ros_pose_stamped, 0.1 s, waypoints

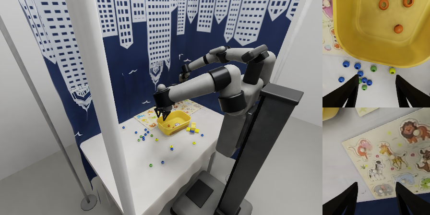R 480 -220 132, -17 1 -99, 89 -43 -16, 50. L 416 116 124, 4 12 -99, -100 -3 -4, 49. Camera -187 735 772, 59 -60 -55, -72 -70 0
right_pose: {position: {x: 0.4797, y: -0.2199, z: 0.1324}, orientation: {x: -0.843, y: -0.531, z: 0.070, w: 0.049}}
right_gripper: {position: 0.0504}
left_pose: {position: {x: 0.4156, y: 0.1159, z: 0.1238}, orientation: {x: -0.718, y: 0.693, z: 0.030, w: 0.057}}
left_gripper: {position: 0.0491}

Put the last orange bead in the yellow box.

finished: true
